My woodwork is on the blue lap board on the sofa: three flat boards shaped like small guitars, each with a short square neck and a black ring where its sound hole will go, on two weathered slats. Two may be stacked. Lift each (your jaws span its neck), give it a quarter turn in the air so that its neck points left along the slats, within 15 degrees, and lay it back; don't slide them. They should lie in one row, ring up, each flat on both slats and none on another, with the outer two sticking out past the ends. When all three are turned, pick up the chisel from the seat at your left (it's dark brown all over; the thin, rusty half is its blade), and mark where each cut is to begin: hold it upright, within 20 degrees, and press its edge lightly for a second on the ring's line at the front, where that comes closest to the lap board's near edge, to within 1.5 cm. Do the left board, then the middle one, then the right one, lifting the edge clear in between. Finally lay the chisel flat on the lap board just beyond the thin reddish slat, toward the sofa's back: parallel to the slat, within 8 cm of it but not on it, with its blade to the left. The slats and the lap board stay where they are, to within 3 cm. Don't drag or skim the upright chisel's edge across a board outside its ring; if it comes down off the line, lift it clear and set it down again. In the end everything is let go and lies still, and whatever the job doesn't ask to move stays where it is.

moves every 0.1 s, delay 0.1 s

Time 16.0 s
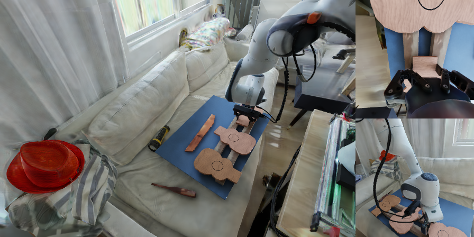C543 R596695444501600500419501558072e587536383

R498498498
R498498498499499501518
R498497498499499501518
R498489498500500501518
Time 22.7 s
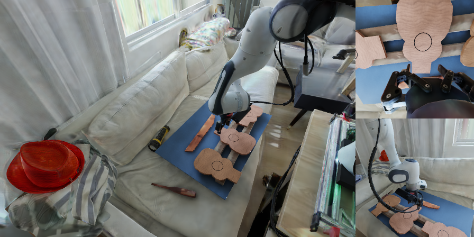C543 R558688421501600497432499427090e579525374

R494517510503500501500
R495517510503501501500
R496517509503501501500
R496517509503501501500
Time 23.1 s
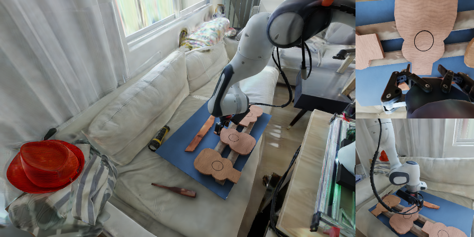C543 R557691422501600497432499427090e579528374

R496515508503500501500
R496512508503500501500
R496510508503500501500
R496508509503501501500
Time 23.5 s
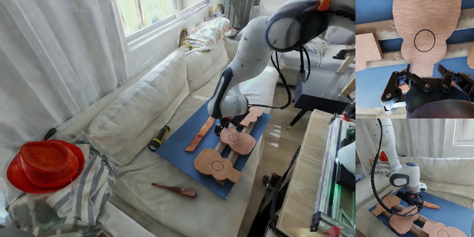C543 R557694422501600497432499427090e578530374

R497507509503501501500
R497506508503501501500
R497506508
R498506506
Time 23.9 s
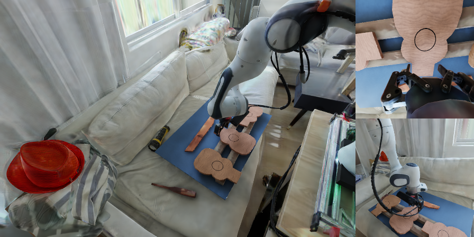C543 R557694423501600498432500427090e578531374

R498505504
R499503502
hold
hold
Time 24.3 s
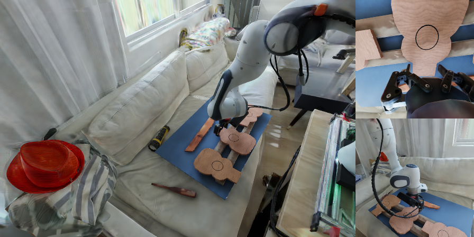C543 R557696424501600500431501427090e578533374

hold
hold
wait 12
R500499499499500500460
R500499499499500500460
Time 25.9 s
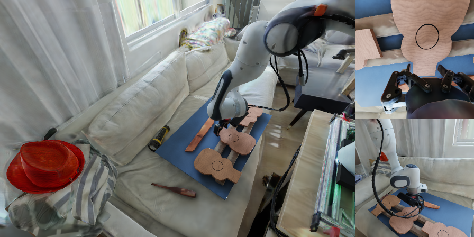C543 R556696424500600500431501427088e578533375

R500499499499500500460
R500499499499500500460
R500499499499500500460
R500499499499500500460
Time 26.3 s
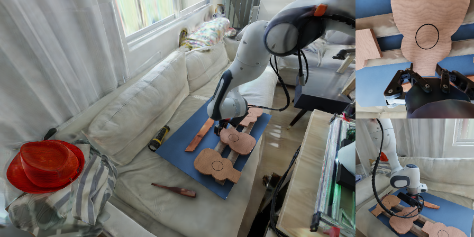C543 R556696424500600500431501427073e579533375

R500499499499500500460
hold
hold
hold
hold
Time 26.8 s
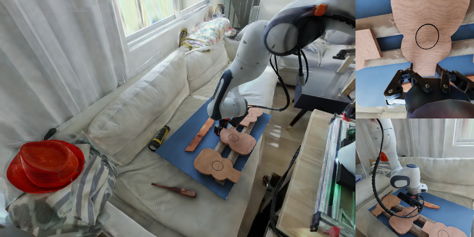C543 R556696424500600500431500428073e579533375

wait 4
R501499500
R501498500
R501497500
R501495500
R501493500
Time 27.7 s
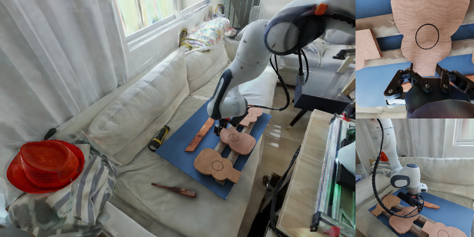C543 R556695424500600499431500428073e579532375

R501492500
R501489500
R502486500
R502480499500498500490
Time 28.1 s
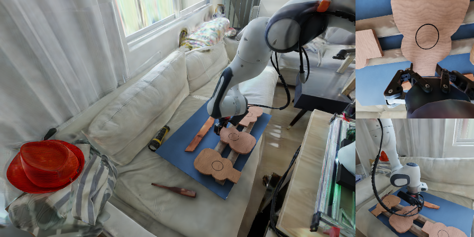C543 R556693424500600499431500428073e579530375

R502474498
R503469493500490500490
R504467488500482499490
R505475483500476499490
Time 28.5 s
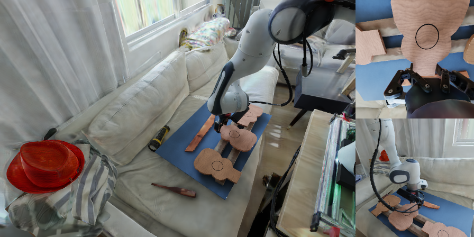C543 R556687424500600500434500425073e579525374

R505484480500474500490
R504492479501473500490
R504497482502472501490
R504500485503472501490
